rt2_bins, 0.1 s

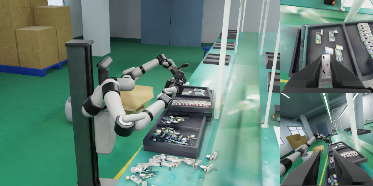R 434 99 349, 11 98 19, 95 -5 -30, 34. L 497 576 189, 69 -18 -70, -19 -98 7, 23. Base. Camera 432 -1569 875, -12 93 -34, 99 12 0

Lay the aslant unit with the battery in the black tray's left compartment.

0 128 128 128 128 128 128 157 128 132 117 131 132 131 219 128 128 128
